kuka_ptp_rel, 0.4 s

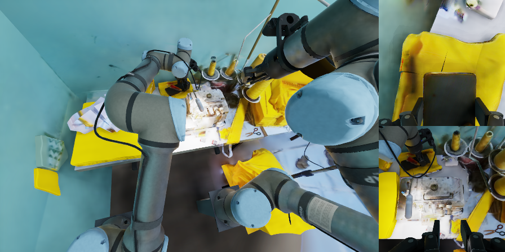R joints -73 -55 -111 -78 83 16, 378 -308 429, 47 0 -89, -1 -100 0, 32. L joints -110 -146 -49 -71 91 46, 752 -168 51, 6 -4 -100, -91 -41 -4, 69. Camera 69 4 740, 46 -19 -86, -22 -97 10

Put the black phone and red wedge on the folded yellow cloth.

R: GRIP(31.6)
L: PTP_REL {A1 -0.11, A2 -0.73, A3 1.52, A4 -0.83, A5 0.00, A6 -0.03}
L: GRIP(50.5)
